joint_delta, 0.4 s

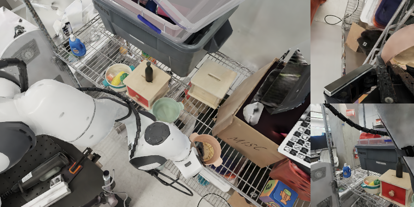R joints -17 60 -20 -94 18 179 28, 611 -474 42, 28 -43 -86, 92 38 11, 5. Camera 365 -455 891, 34 30 -89, 64 -77 -1

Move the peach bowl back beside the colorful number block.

R506468497467498499495496
